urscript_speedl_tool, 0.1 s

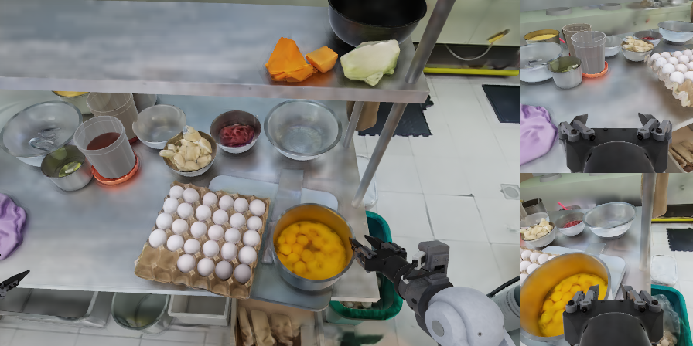R 227 715 326, -24 63 74, 97 14 20, 41. L -561 729 273, 34 58 74, 91 -1 -41, 90. Camera 882, 0 81 58, 100 0 0

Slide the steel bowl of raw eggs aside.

speedl(in_tool([0.008, 0.005, 0.102, 0.00, 0.00, 0.00]), a=5) # right
rq_move(139) # right
speedl(in_tool([0.000, 0.000, 0.000, 0.00, 0.00, 0.00]), a=5) # left
rq_move(0) # left
